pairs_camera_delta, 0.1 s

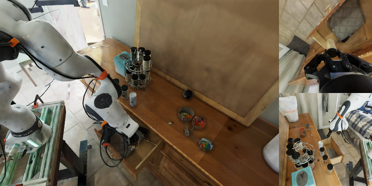R -23 243 788, 33 62 71, -9 -73 68, 44. Camera 736, 0 -68 -74

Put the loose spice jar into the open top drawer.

position x=+9 y=+26 z=+35 rotation rx=+0.6 ry=+4.7 rz=+4.5 grip=-40
